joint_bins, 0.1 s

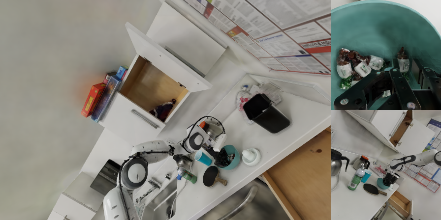R joints -2 35 0 -102 0 124 -91, 590 -26 31, -24 1 -97, -97 6 24, 25. Camera 106 -659 637, 66 74 -9, 38 -43 -82

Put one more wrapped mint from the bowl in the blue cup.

128 129 128 128 128 129 128 73
